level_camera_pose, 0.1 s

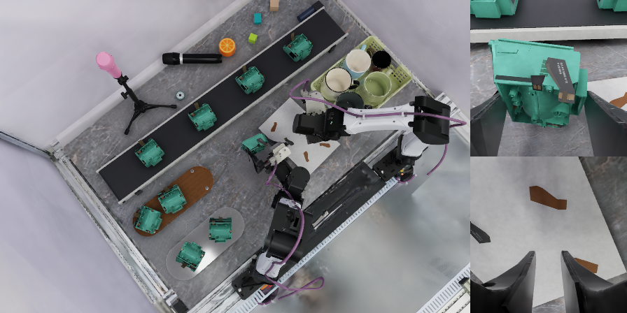R 257 1353 339, -9 93 35, 96 0 27, 23. L 77 1311 288, -60 10 79, 80 2 60, 66. Camera 1402, 0 98 19, 100 0 0
R564838335491593535596500527023 L519828322440510579580502560066

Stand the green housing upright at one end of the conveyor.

R564838335491593535596500527024 L513818314448525582586518548045
